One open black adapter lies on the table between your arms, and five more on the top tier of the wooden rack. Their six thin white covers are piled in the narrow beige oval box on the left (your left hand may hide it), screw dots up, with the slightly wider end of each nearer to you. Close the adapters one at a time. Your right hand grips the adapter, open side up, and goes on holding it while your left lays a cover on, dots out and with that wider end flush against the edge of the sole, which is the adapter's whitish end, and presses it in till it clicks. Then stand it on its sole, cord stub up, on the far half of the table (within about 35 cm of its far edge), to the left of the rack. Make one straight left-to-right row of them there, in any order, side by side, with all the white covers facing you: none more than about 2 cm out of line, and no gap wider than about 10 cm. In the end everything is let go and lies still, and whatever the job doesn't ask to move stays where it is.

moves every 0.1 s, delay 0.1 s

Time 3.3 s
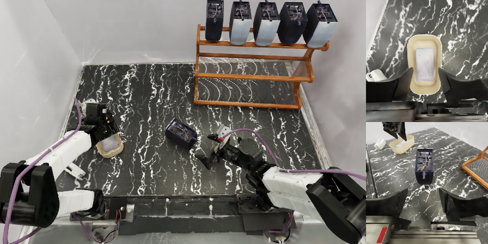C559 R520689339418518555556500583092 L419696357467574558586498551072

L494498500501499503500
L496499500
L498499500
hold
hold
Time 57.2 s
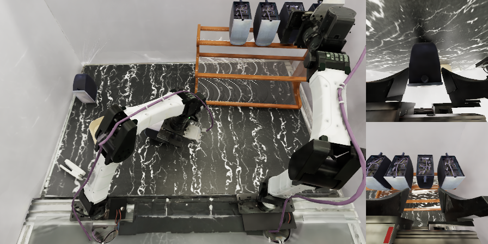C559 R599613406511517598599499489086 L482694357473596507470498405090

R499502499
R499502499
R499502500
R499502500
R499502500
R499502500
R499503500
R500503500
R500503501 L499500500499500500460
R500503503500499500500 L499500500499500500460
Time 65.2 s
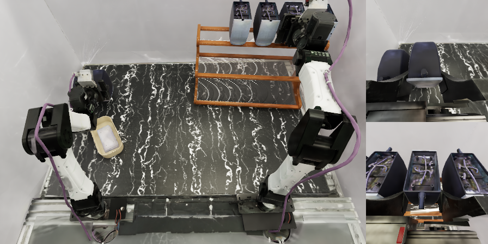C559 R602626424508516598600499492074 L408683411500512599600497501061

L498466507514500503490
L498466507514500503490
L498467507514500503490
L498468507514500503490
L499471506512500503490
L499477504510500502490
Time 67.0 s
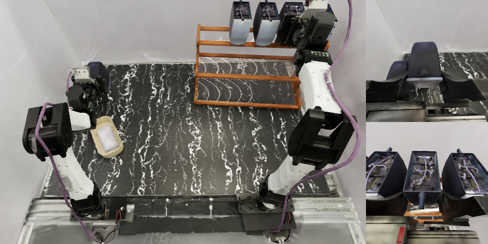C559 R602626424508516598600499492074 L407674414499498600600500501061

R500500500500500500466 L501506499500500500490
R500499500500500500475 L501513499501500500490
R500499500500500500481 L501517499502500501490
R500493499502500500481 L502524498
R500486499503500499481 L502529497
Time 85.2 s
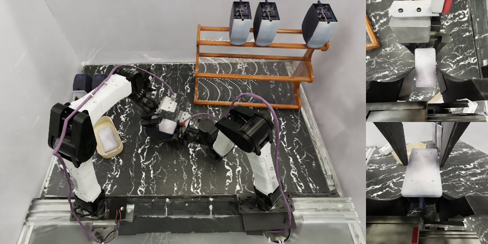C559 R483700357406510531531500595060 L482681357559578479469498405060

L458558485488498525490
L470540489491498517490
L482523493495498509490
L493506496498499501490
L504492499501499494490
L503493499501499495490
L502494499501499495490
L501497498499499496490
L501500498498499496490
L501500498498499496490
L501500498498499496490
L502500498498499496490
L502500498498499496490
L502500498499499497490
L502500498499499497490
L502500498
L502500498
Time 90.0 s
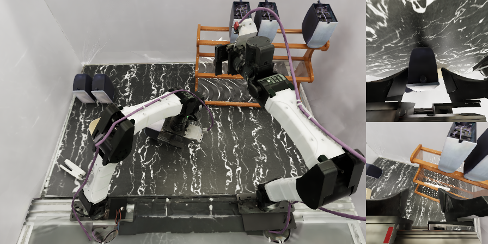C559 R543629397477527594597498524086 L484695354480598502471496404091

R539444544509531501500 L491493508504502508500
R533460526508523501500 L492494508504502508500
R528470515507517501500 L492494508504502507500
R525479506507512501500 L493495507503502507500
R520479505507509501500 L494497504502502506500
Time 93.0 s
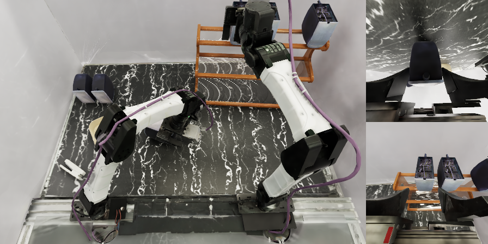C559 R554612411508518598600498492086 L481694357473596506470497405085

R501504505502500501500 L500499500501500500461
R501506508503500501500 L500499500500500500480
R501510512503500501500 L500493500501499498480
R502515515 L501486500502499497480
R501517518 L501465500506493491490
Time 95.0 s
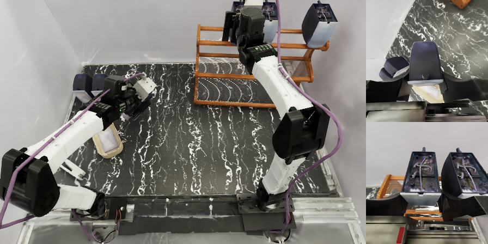C559 R556626427508519598600499492074 L455670378527561575570541442062

R500499507 L465413553553476455490
R500500507 L461411551555475455490
R500501506 L457418550553474458490
R500501503 L451429549551473460490
L453445550545475466490
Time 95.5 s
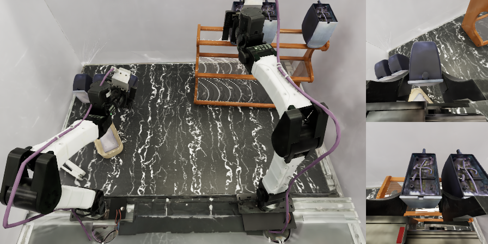C559 R556626428508517598600499492074 L444667390519529594594522474061

R500497500 L455456549539478472490
L463460550535483479490
L474459548532489486490
L483452542529493491490
L488442541529496494490
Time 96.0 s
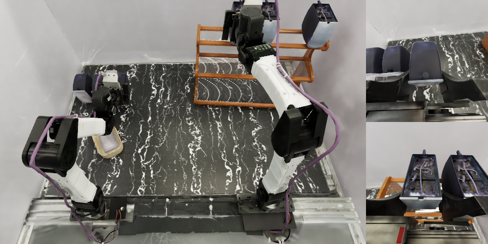C559 R556625429508517598600499492074 L433682404503522597600505496061

L489438535529497495490
L488443529527497496490
L489446522525497497490
L491448519523497497490
L493441519524498497490
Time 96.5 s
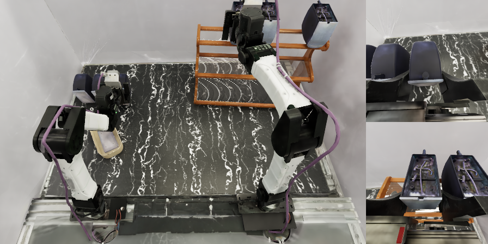C559 R556625429508517598600499492074 L431689409501523597600503499061

L493435519526498497490
L493433519526498497490
L493433519526498497490
L493432519526498497490
L493432519526498497490
L494434518526498497490
L496439515524499498490
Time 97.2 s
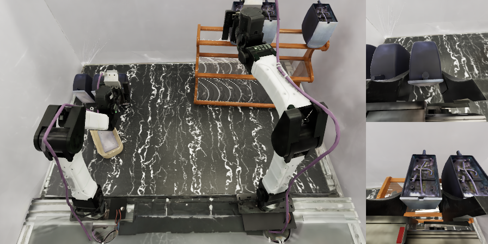C559 R556625429508516598600499492074 L430687411500521598600502500061

L499449510520499499490
L501459506516500499490
L501467504513500500490
L501471503512500500490
L501474502510500500490
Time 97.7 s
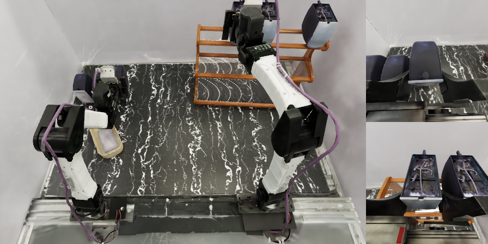C559 R556625429508516598600499492074 L429679414499510600600501501061

L501479501508500500490
L501485500505500500490
L501492500
hold
L500504500
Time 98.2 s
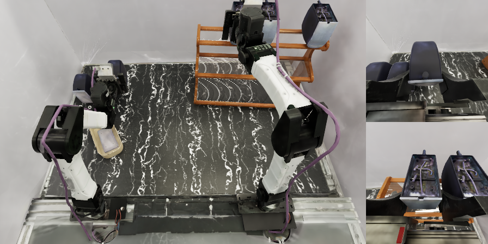C559 R556625429508516598600499492074 L430672414499501600600500501061

L500506499
L500506499
R500500500500501500466 L500509499
R500500500500500500466 L499512499
R500499500500500500476 L499520499496500500490
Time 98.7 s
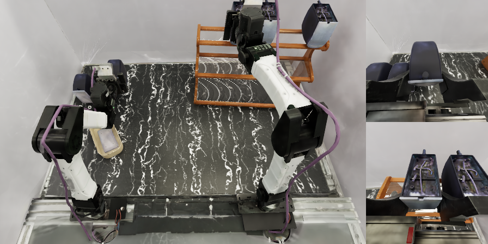C559 R556626428508517598600499492063 L430672414499500600600500501061

R501499500500501500480 L499529499495500500490
R500493499502500500480 L499538499493500500490
R501487499503501500480 L500548499492500500490
R501471498506501501490 L500557499490500501490
R501457498508501502490 L500561497488500501490
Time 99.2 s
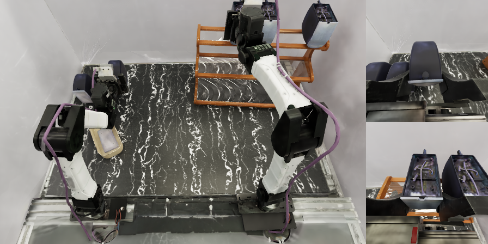C559 R556626428507517598600499493061 L430675415499501600600500501061

R502443494512501503490 L499557496490500500490
R502429492517501504490 L499550495492500500490
R501428477520502505490 L500544495493500500490
R502429461521503505490 L500542494493501500490
R502435438520504505490 L500538493494501500514
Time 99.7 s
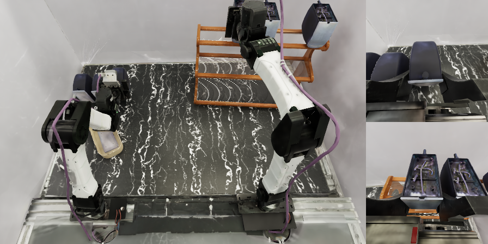C559 R556622426508520598600497492061 L429686416499507600600500501061

R500438421520504505490 L500534493494500500511
R497440414520503505490 L501532492494500500510
R497446415519503505490 L500548490487500501500
R490461425516500506490 L499559488482499501500
R482478434513496505490 L499564486479499501500
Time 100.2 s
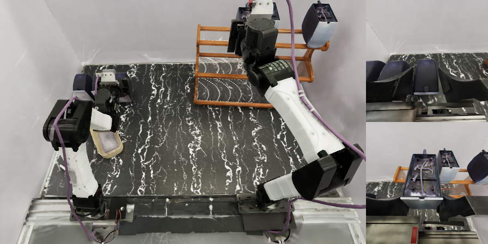C559 R554613397508514599600497492061 L430678417500493600600500500072

R466497451511491506490 L499565477478499501500
R453510463510487506490 L498565468477499501500
R442518474509484507490 L499558453476499501509
R436519479510482509490 L499546443476499501509
R434514479511481512490 L499537436473498500511
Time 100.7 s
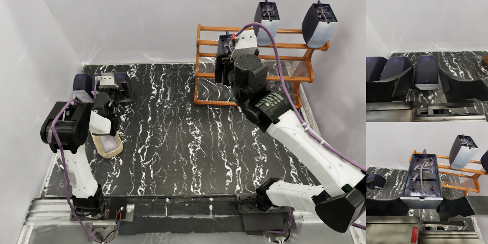C559 R539626378492517598599494509061 L429678411499494600600500501077

R434509479512480514490 L499538433467498500500
R431506479512479516490 L497557434457495498500
R428506479511478517490 L495579435447493496500
R425510480509478517490 L492602439438491493500
R422514479507477516490 L491619438432490492500
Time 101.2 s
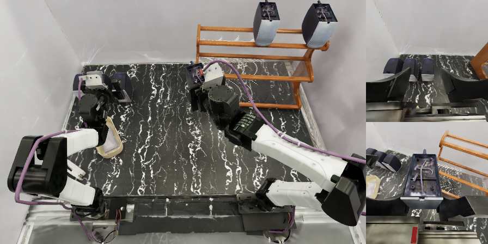C559 R516645369467522592593493535061 L428659394496496600600496504085

R422517478506477516490 L490619436429488490500
R423517477505477516490 L490605432430487489500
R429517478505480516490 L488590426431485488500
R434517480504482515490 L485584420429483488500
R449514485504487515490 L484583413426482487500
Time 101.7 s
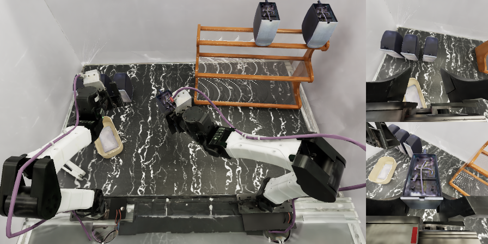C559 R492669360445530578580493560061 L427669386490535593598488515085

R462512490504491514490 L483581406422481486500
R477507494504495513490 L481577407422480485500
R485504497504498512490 L481575410422480484500
R487494498505499513490 L483577416427482485485
R486487499505499513490 L486576421432484485485
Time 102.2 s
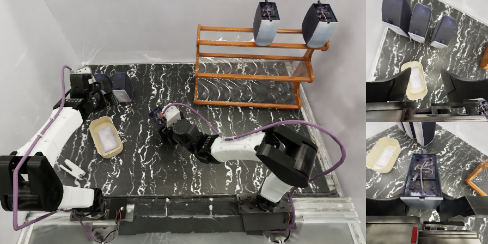C559 R486687356440538570574493567061 L421673378484570570592486536083

R485478500506499515490 L493578426443488488489
R484472500506499516490 L501577430453493490500
R484471500506499516490 L507574434461497493500
R485472500506499515490 L508573439466498494500
R485473500506499514490 L508572440467499495500
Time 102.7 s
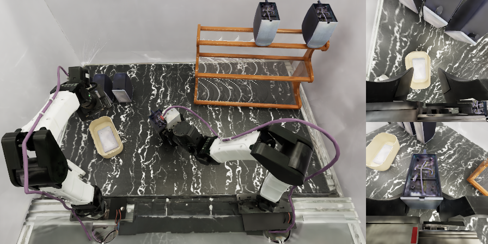C559 R486689356440538570574493567061 L416684373484588545586490549070

R486473500506499514490 L507567443468499495500
R486473501506500514490 L507556447470499496500
R488474502506500513490 L507550448472499496500
R490476504505500511490 L507547446471499496500
R492479505505501509490 L506547445471499496500
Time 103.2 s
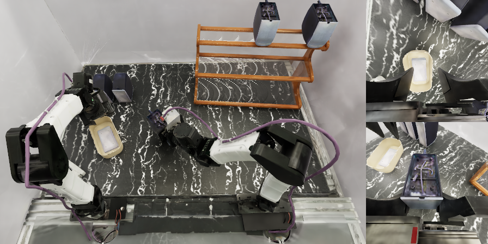C559 R484688354437534570573496568061 L416690372485589543586491550070

R494483505504501507490 L506546444470499496500
R496486504503501506490 L506546444470499496500
R498490503502501504490 L507543446472500496500
R499494502 L506532452476500496500
R501498502 L504517462482500497500
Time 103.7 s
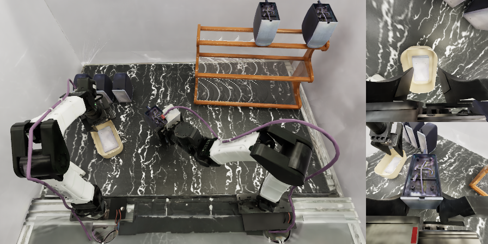C559 R482683355435527571573499568061 L417698367486593533586495552070

L504512465483500498500
L503512466484501498500
L503511468484501499500
L503511468484501499500
L503511468484501499500
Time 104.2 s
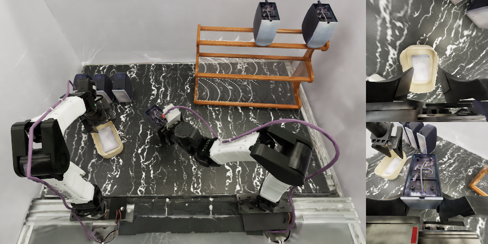C559 R482683356435526571574499568061 L417698366487594532585494552070

L503511468484501499500
R499503501501500500490 L503512467485503499500
R498505501502500502490 L502513466485505499500
R498514502502500503490 L502515465485506499500
R497523501502500503490 L502517464486507500500
R499532500501500500490 L502520464485507500500
R501531499500500499490 L501522463485506501500
R501524499500499499490 L500524463483505501500
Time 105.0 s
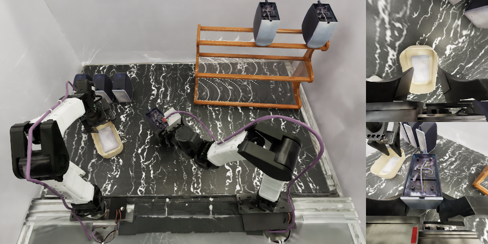C559 R481690356435525572574499567061 L417698367488593535586492551070

R499514499 L500525462483505501500
R498510499 L500527461482505501500
R499511499501499500490 L500529460481504501500
R500513499 L500530460480504502500
R501515498 L500531459480504502500
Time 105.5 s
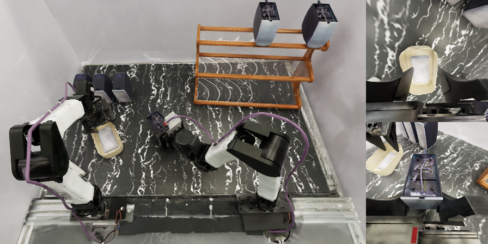C559 R482695356435525572574499567061 L417699367489593536586490550070

R501514498 L500532459480504502500
R501514498499499498490 L500533459480504502500
R501513498 L500533460480504502500
R501510498 L500533460480504502500
R501509498 L500533460480504502500
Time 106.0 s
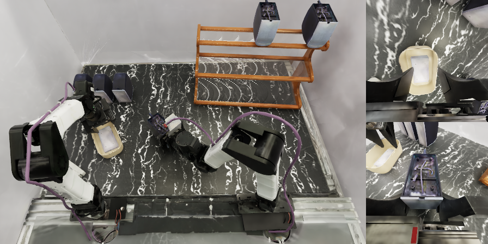C559 R482698356435526572574499567061 L417699367490592537586490550070

R501507498 L500533459480504502500
R501507498 L499523465483503502500
R500500500500500500490 L500500500500500500500
L500500500
L500499499
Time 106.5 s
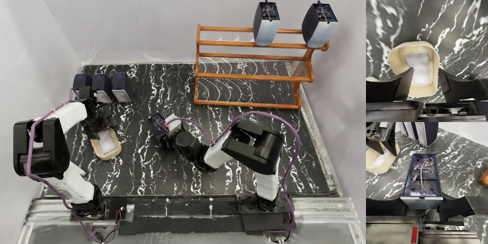C559 R482698356435526572574499567061 L417705362490595529587494549069

hold
L501498499
L501497498
L501496498
L501495498
L501494498
L501494498
L501494497
L501491496499500500500
R500502499 L502488494498500500500
R500504499 L503478491496500500500
R501505499500499499490 L503469488494500499500
R501505498 L503468488495500500500
R501506498 L501464492
R501506498 L500464493
R500505498 L500464495
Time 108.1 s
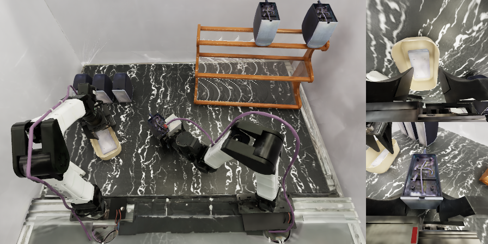C559 R482698356435526572574499567061 L418701359491597524587496550070

R500505498 L499466497
R501505498 L497472494499500502500
R500505498 L496477490
R501505498 L495479488498500502500
R500505499 L495480490
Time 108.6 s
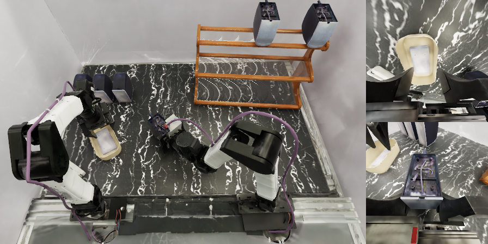C559 R482698356435525572574499567061 L418697359491597522587496550070

R501505498 L494481490499499503500
R501505498 L493483489498499503500
R501505498499499497490 L493484489498500503500
R501505498499499497490 L493484491499500503500
R501505498499499497490 L494484493500500503500
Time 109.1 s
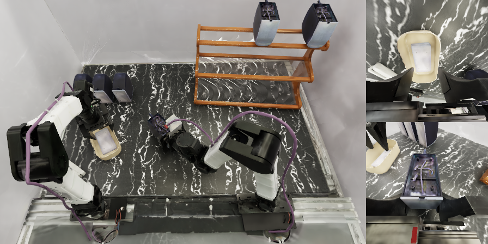C559 R482698356435525572574500567061 L417696357491598520586497551070

R501504498499499497490 L495484493500500503500
R501504499499499497490 L495484494500500503500
R501504499 L495484493500500503500
R501504499 L495485495500500503500
R501504499 L496488498
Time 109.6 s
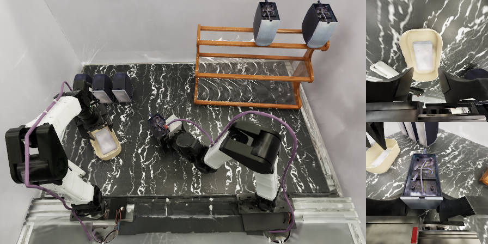C559 R482698356435525572574499567061 L417694355490598520586498551070

R502504499 L498494500
R502504500
R501504499
R501504499
R502504500
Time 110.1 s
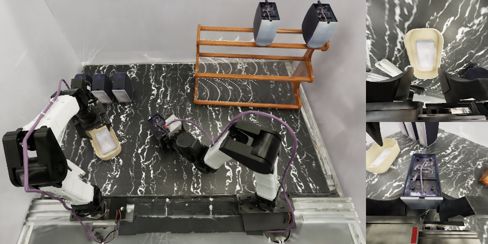C559 R482698356435525572574499568061 L416692355488597520586500551070

R501504499
R501504499
R502504499
R502504499
R501504499
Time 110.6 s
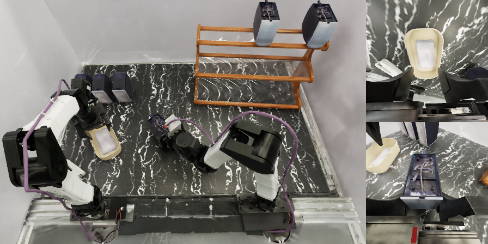C559 R482698356435525572574499568061 L416692355488597520586500551070

R501504499
R501504499
R501503499
R501503499
R501503499
R501504499
R501503499
R501503499
R501503499
R501503499
R501503499 L500504501500501500500
R501503499 L499507503501501500500
R501503499 L499513505502501500500
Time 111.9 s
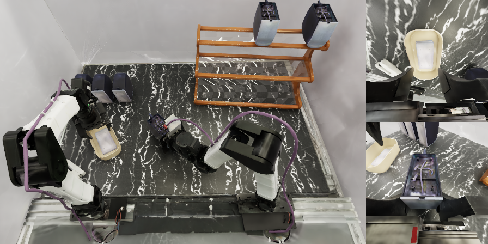C559 R482698356435525572574499568061 L416692355488597520586500551070

R501503499 L499520505502501500500
R501503499 L499525502
R501503499 L499526501
R501503499 L499517501
R501503499 L499515499
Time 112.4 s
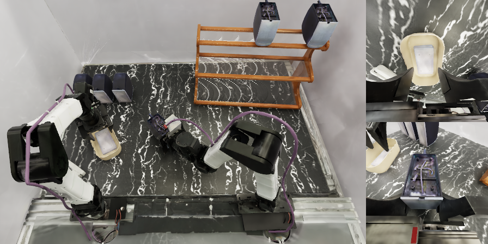C559 R482698356435525572574499568061 L415699357488597521586500550070

R501503499 L499513498
R501503499 L499514496499500499500
R501503499 L500513495
R501503499 L500512496
R501503499 L500512495
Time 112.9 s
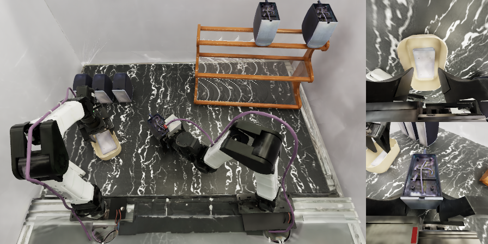C559 R482698356435525572574499568061 L415703357488597522586500550070

R501503499 L500512494498500499500
R501503500 L500511494
R501502500 L500509495
R501502500 L500506495
R501502500 L500504495
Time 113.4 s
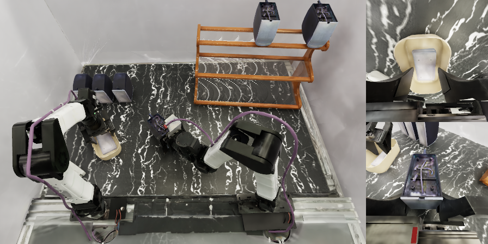C559 R482698356435525572574499568061 L415706356488597521586500550070

R501502500 L501504495
R501502500 L501504495
R501502500 L501504495
R501502500 L501503495
R501502500 L500502497
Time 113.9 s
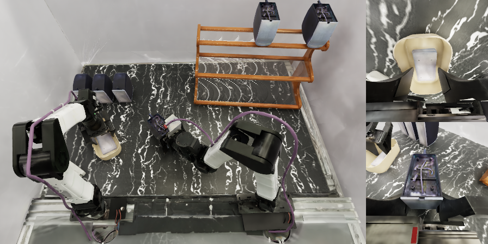C559 R482698356435525572574499568061 L415707355488597521586500550070

R501502500
R501502500
R501502500
R501502500
R501502500 L501499501
R501502500 L501499501
R501502500
R501502500
R501502500
R501502500
R501502500
R501502500
R501502500
R501502500
R501502500 L500498501
R501502500 L500498501
R501502500 L500497501
R501502500 L500498501
R501502500 L500497502
R501502500 L500497502
R501502500 L500498502
R501502500 L500498502
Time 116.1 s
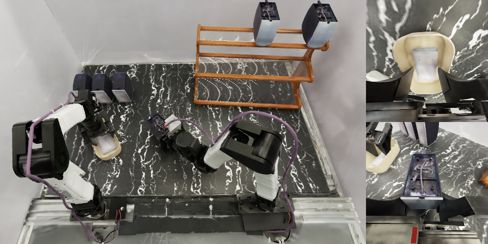C559 R482698356435525572574499568061 L415707355489597520586500550070

R501502500
R501502500
R501502500
R501502500
R501502500
R501502500 L500500500500500500471
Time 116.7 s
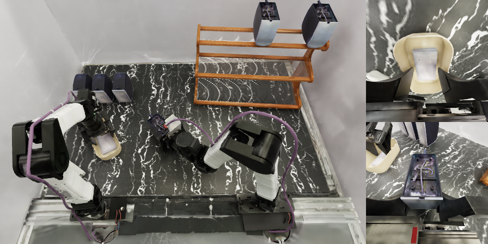C559 R482698356435525572574499568061 L415706355489597520586500551070

R501502500 L500500500500500500471
R501502500 L500500500500500500478
R501502500 L499499500500500500483
R501502500 L499493500500500500483
R501502500 L499486500500500500483
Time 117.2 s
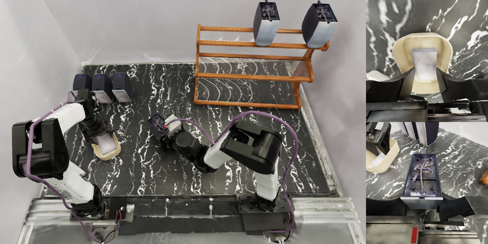C559 R482698356435525572574499568061 L415706355489597520586500551059

R501502500 L501471498499500500490
R501502500 L502459494498500500490
R501502500 L514449491496496500490
R501502500 L525443489494492499490
R501502500 L544444497495488499490
